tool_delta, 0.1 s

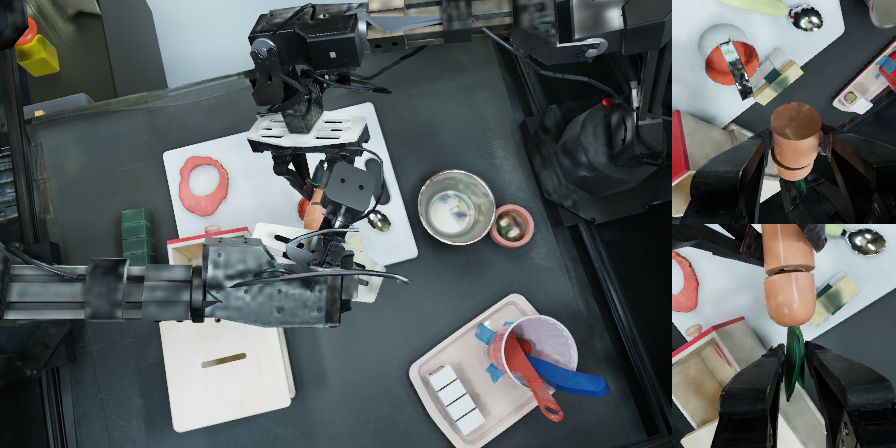R -27 618 108, -9 93 36, 93 21 -31, 14. L -7 629 184, 28 83 -48, 90 -40 -18, 35. Camera 769, 1 97 22, 100 -1 0

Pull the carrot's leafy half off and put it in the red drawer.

R486500492500500500486 L508501498500500500490
